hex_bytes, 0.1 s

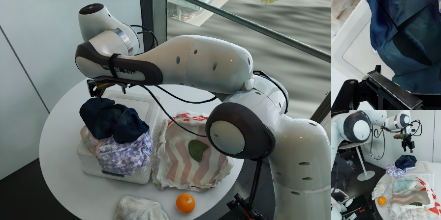R -196 652 627, 1 100 1, -88 2 -47, 86. Camera 969, 0 76 65, 100 0 0

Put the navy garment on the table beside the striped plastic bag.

8048018057FB7FD7F7043
